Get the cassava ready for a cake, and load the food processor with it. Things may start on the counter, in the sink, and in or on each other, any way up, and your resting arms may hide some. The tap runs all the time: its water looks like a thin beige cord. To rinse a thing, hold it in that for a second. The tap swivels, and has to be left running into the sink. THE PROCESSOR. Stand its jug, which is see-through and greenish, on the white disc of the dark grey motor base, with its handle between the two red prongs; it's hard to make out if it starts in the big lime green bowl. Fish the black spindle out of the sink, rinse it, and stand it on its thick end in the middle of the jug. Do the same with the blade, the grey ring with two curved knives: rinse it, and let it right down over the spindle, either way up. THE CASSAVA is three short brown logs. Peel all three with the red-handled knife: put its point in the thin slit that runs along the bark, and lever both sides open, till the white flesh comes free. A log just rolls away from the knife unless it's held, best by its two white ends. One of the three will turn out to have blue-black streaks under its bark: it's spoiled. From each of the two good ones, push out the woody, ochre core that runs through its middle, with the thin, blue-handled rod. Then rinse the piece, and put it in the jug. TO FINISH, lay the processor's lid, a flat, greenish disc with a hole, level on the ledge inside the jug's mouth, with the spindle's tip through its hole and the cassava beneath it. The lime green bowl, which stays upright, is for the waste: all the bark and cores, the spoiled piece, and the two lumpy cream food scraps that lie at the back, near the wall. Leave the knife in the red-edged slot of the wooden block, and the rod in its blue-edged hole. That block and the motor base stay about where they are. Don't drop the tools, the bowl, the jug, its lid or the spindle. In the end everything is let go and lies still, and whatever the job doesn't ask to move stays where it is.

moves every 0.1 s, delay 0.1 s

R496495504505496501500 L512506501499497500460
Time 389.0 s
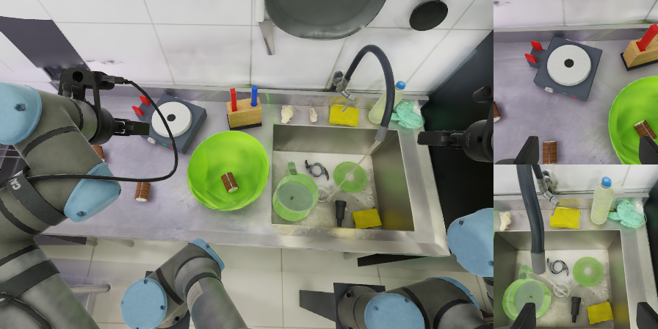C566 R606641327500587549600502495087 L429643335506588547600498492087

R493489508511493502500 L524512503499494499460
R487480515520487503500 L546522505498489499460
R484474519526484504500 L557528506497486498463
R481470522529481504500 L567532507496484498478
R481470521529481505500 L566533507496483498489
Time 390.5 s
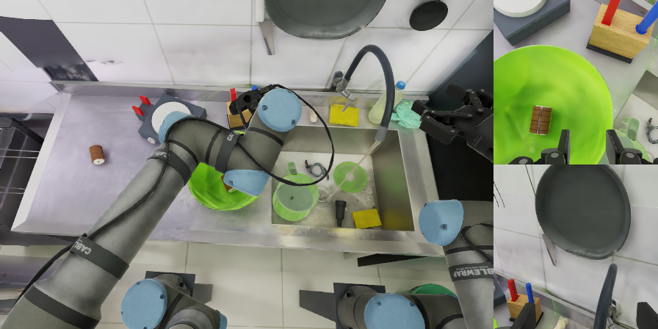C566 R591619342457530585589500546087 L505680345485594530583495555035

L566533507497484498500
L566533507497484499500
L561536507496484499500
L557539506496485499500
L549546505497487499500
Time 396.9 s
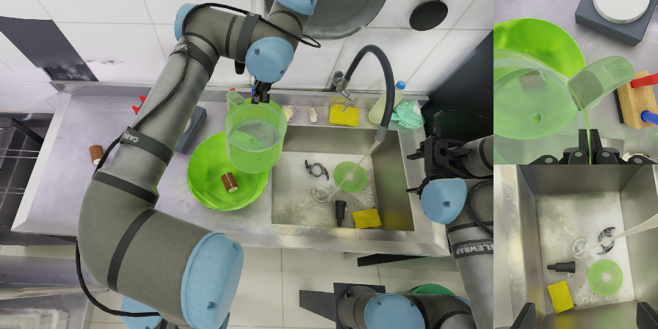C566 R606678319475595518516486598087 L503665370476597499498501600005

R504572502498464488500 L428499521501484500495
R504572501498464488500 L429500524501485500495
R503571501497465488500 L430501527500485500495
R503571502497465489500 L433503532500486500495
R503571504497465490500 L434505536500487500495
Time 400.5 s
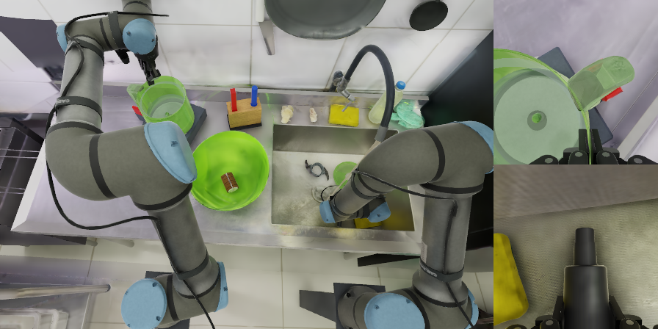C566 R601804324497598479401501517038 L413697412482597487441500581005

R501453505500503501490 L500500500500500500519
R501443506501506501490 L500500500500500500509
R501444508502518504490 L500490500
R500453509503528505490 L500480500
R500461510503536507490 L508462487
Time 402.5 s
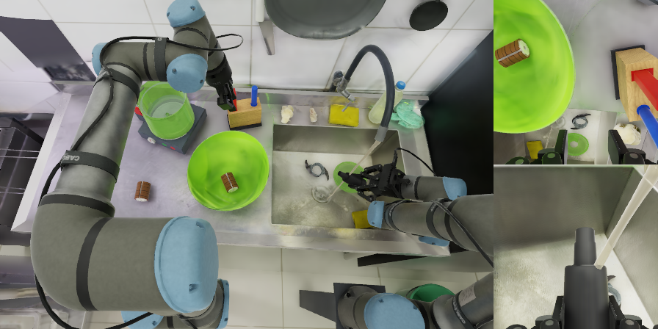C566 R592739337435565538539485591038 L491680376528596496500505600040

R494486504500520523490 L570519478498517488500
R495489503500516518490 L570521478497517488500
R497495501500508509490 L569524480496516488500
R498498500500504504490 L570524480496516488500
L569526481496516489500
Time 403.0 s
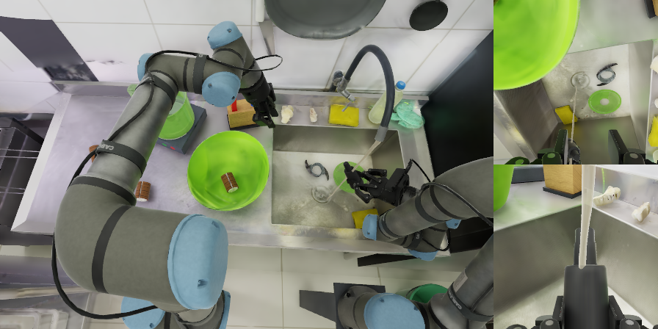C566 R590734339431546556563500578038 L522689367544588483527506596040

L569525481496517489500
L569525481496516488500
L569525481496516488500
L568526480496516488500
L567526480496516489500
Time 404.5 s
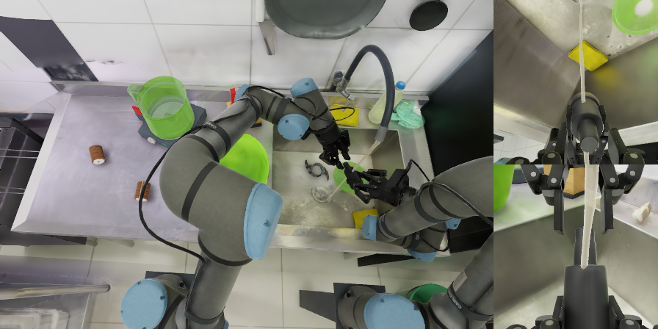C566 R590734339431546556563500577038 L583721346554571455563501578040

L504503497
L508507494
L511510492
L511510492
L507506495
L503503497
L500500499500500500460
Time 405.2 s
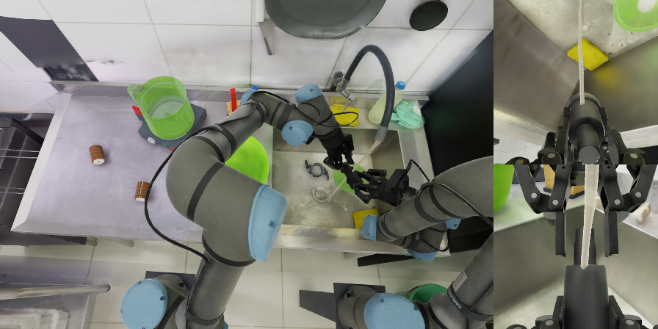C566 R590734339431546556563500577038 L586724343554571455563501578040

L500500500500500500460
L500499500500500500460
L500499500500500500475
L500499500500500500481
L500499500500500500481
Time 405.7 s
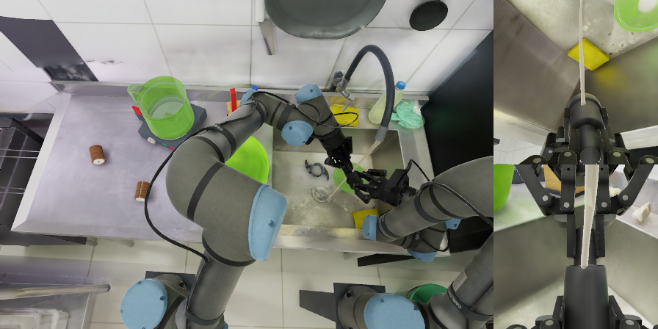C566 R590734339431546556563500577038 L586724343554571455563501578019

R500500500500500500537 L500499500500500500481
R500500500500500500537
R500500500500500500537
R500500500500500500531
R509495493500500500517 L493490507
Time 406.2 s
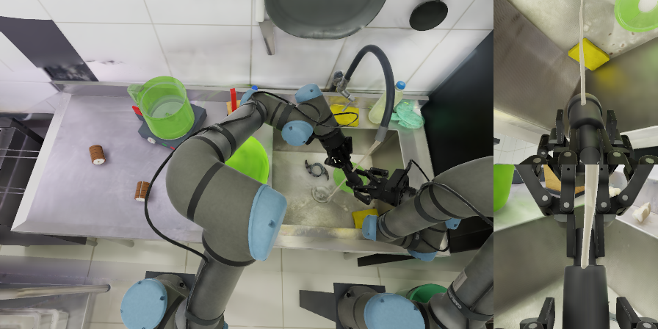C566 R590734339431546556563500577064 L586724343554571455563501578019

R517489485 L485480513
R519497485494509496500 L472463525503494504490
R512511491488518493500 L465453530505488508490
R505527499482527490500 L461445535507481513490
R502531502482529490500 L461445534507479514490
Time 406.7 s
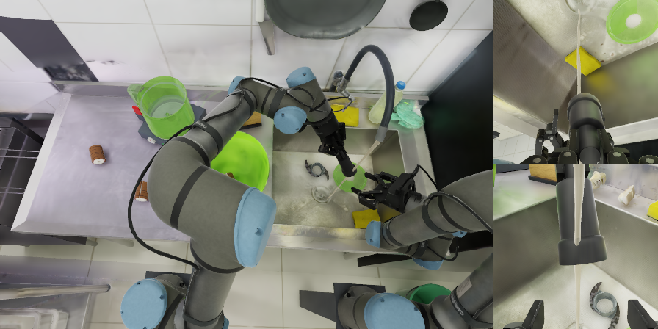C566 R596735335442555560573503568075 L576710352553576463555502583019

R498532505482531490500 L459446534508478515490
R497532507482531491500 L458447533508479515490
R493531511483532494505 L452454530507482515490
R491529515484532496505 L447461525506485514490
R486527520486533498505 L437471520504490513490
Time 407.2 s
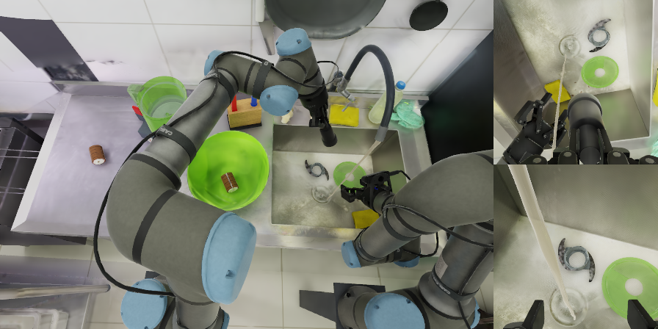C566 R595748337478577560596504529075 L559689364543589486528502596019

R483525525488533499500 L432476517503493512490
R479524530490535501500 L427480515502495511490
R478523532491536502500 L427481514502495511490
R476522534491536503500 L426482513502495511490
R476522534491536503500 L427483512502496512490
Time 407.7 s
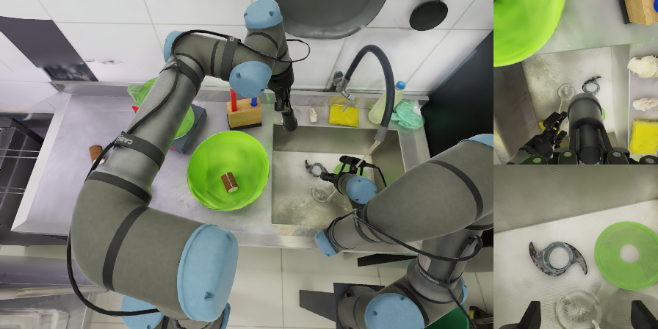C566 R587761348509588547597504475080 L528677371527596494516501599019

R477524534492536503500 L426482513502496511490
R478526534492536503500 L426482513502496512490
R487536535495534502500 L426483514502495511490
R494545537497533501500 L427483514502496511490
R503544531500526500500 L427486517502496508490
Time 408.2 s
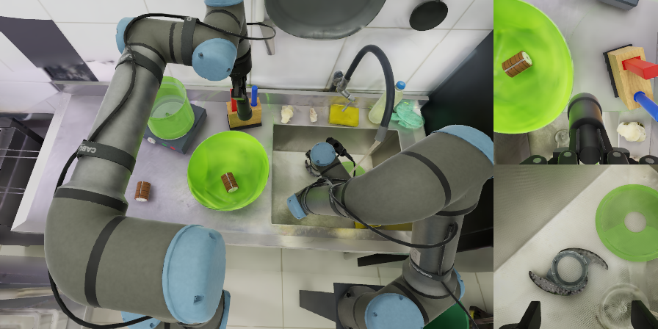C566 R576775365527593523564501423080 L491669377507600498508501600019

R504536525500520499500 L427488519501498506490
R504519512500510499500 L428492522501498504490
R502508506500504500500 L429494524
L429499526
L428499526
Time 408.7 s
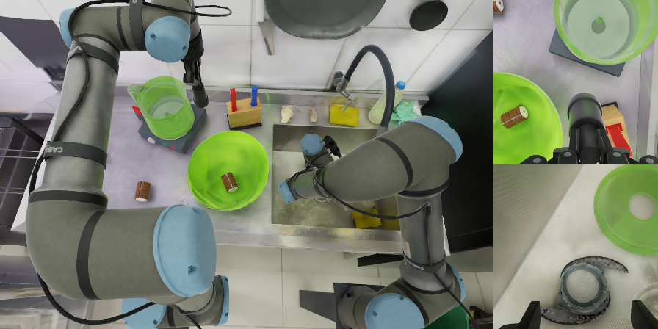C566 R577786373532593517545500411080 L459664385500600500505500600019

L430502526
L432503525
L446519520
L458532515
L478555508
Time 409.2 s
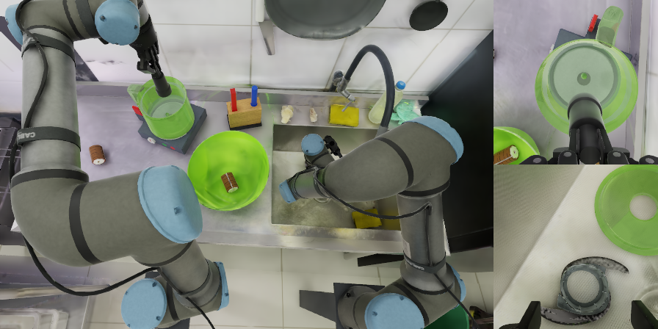C566 R577786373532593517546501411080 L430666395500600500505500600019

L489567504
L498564500
L499551500
L499527500
L500514499
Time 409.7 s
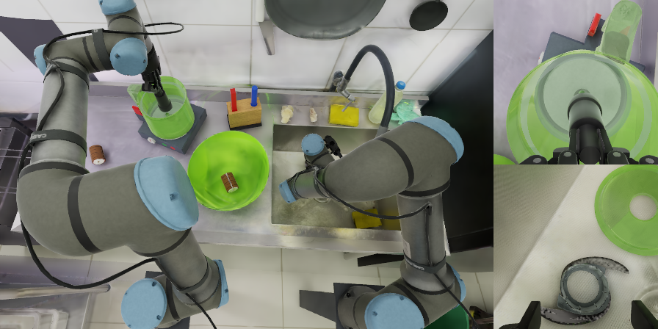C566 R577786373532593517546501411080 L426690396500600500505500600019

L499502500
L499502500
L499502500
L499503500
L500502500
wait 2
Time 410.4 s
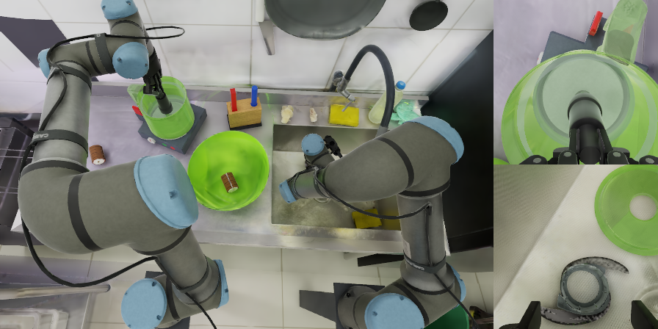C566 R577786373532593517546501411080 L425692396500600500505500600019

hold
R503511501 L500507499
R506521502 L501513499
R511538504 L501521499
R513546505 L502524500
R509544503 L501521500
R503534501 L501515500
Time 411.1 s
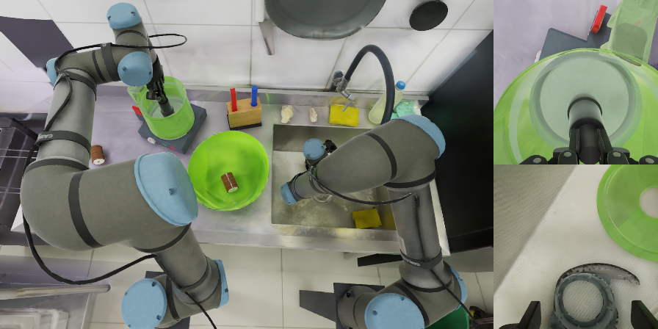C566 R581799374532593517546501411080 L426699396500600500505500600019

R499517500 L500506500
R499508501 L500503500
R499501501500499500460
R499500501500499500460
R500500500500499500460
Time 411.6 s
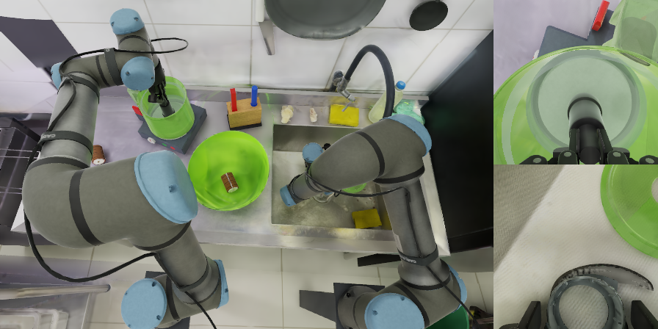C566 R582805375532593517546500411072 L426702396500600500505500600019

R500501500500500500460
R500501500500500500460
R500501499500500499460
R500500499500500499460
hold
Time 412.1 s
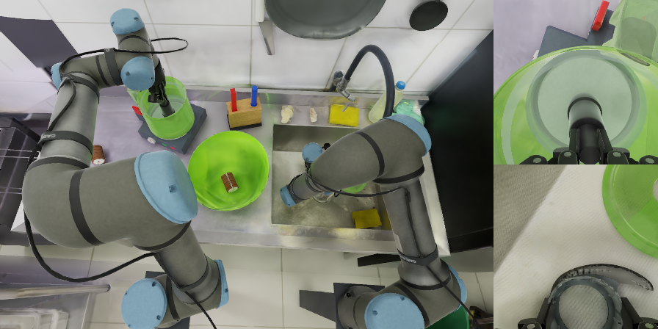C566 R581805375532593517546501411059 L426702396500600500505500600019

hold
hold
R501487497 L500499500500500500521
R500474495 L500499500500500500521
R500455491500495500490 L500499500500500500521
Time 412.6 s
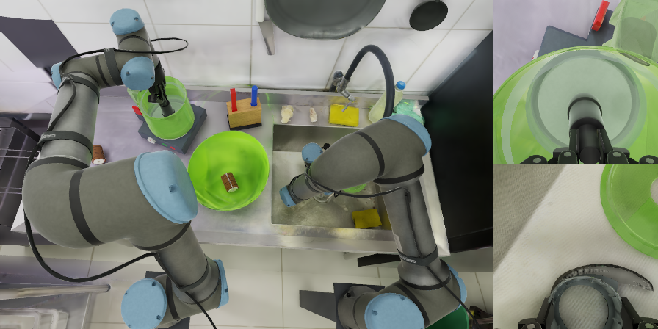C566 R582803374532593517546500411059 L426702396500600500505500600022

R501446488500490500490 L500499500500500500514
R504448483501478500490 L500486500
R506456481502469499490 L500473500
R507463480502463499490 L502455495501504500540
R507463480502463499490 L505447490501509500540
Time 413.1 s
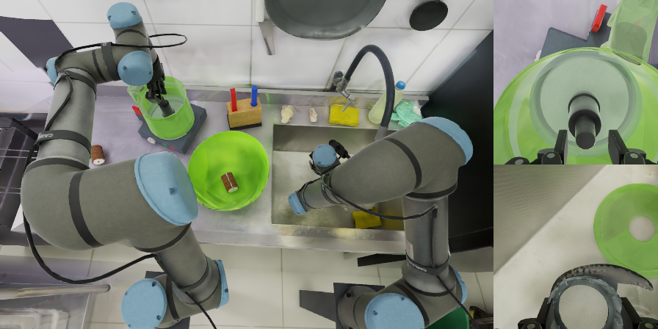C566 R583783367526593526570501428059 L426696396500600499505501600040

R507464480503463499490 L513459472504523500540
R507464479505463499490 L520478459505534500530
R507465480508464500490 L526496445507544500518
R506465480510465501490 L527499444507547500506
R506467481512467502490 L528502441508548500500
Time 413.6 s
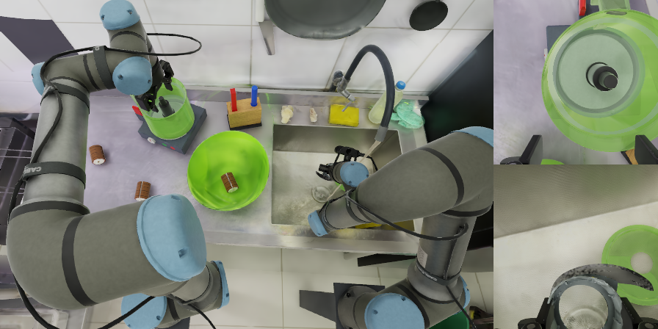C566 R586767358507590543598503478059 L434684380501600506548494587082

R505467481514467502490 L528502441508548500500
R505468481516468504490 L529505443509548500500
R503468480518468505490 L529507446509548500500
R503470480518469506490 L529514451511548501500
R503471479519469506490 L529519454511547501500
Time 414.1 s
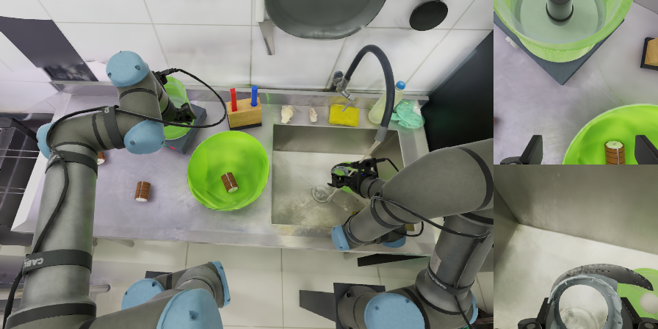C566 R588753349474577559595508531059 L447686355509598516595487528082

R504470480519468506490 L531527460513547501500
R504470479520468506490 L531530464514546501500
R503474484516474505490 L532536468516545501500
R503480487513481504490 L531539469517545500500
R501490494506490502490 L531543475516542498500
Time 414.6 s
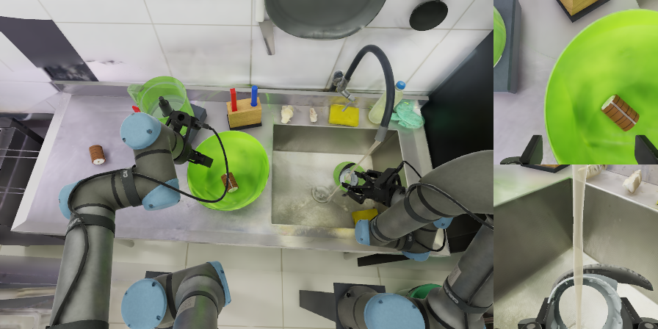C566 R590740340440556557570502572059 L462699338522594526589491455082

R501495498503496501490 L529544481515539496500
L527548490512532493500
L525551495510529490500
L520544499506521490500
L515534499505516492500
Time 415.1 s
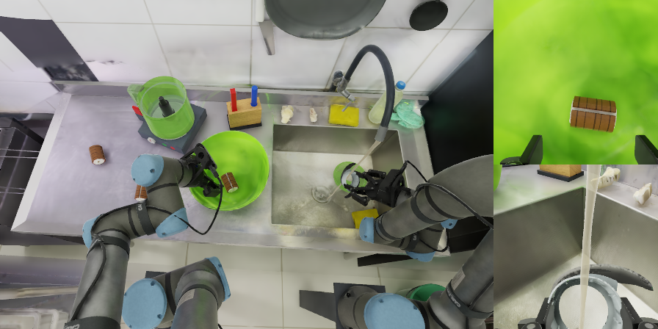C566 R590739339436553555565501576059 L474720332545585527551500414082

L508517500502507496500
L503508499501503498500
hold
hold
hold
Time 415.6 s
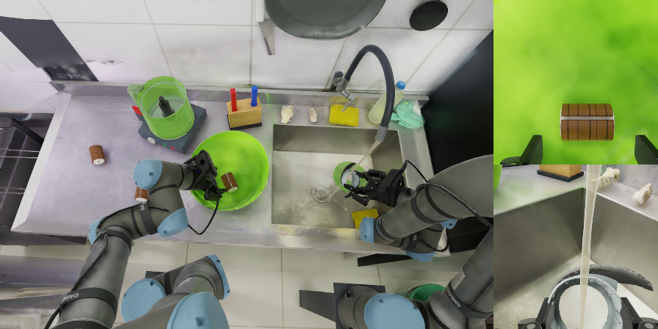C566 R590739339436553555565500576059 L477727332552582524542500409082

hold
R504500497 L506511502
R507500494 L510521504
R507500494 L516532506
R502500496 L517534506
L513523504
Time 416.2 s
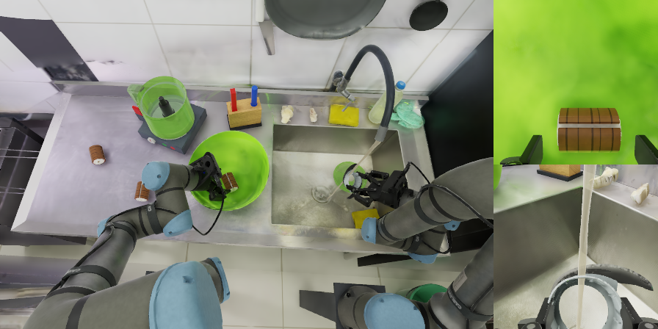C566 R592738338436553556565500576059 L481734334552581525543500410082

L505510501
L500500500500500501460
L499500500500500501460
L500500500500500500460
L499499501500500500460
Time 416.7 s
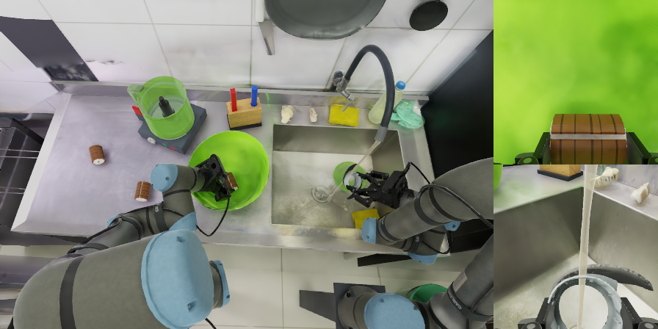C566 R592738337436553555565500576059 L483739335552582524543500409066

L500500501500500500460
L500500500500500500460
L500500500500500500460
hold
hold
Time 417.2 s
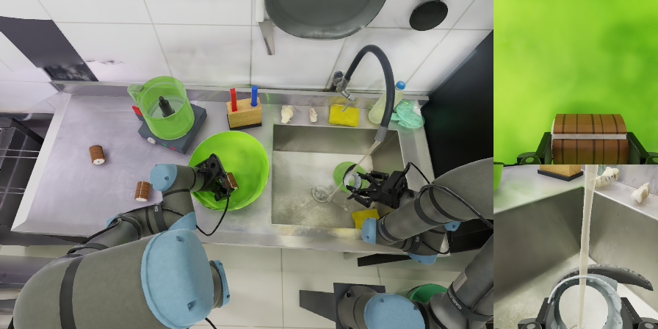C566 R592738337436553555565500576059 L483738335552582524543500409065

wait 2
L497487499
L493474497
L483453502501503500490
L476443507501505500490
R489495504498501498490 L468435515501507500490
